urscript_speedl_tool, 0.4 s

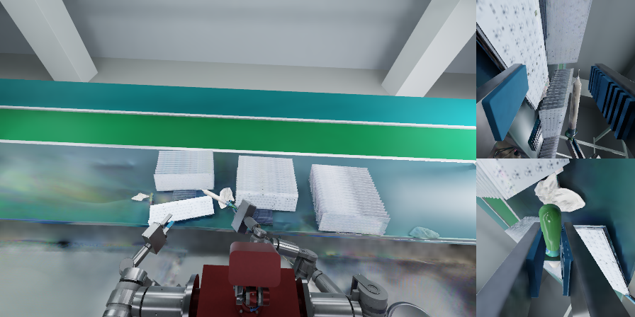R 13 1011 536, -34 62 70, -39 58 -71, 11. L -339 1069 489, 40 19 90, -4 -97 23, 49. Camera 1178, 2 75 66, 100 -3 0

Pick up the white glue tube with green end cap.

speedl(in_tool([-0.004, 0.008, 0.003, 0.00, 0.00, -0.03]), a=5) # right
rq_move(255) # right
speedl(in_tool([0.000, 0.000, 0.000, 0.00, 0.00, 0.00]), a=5) # left
rq_move(84) # left
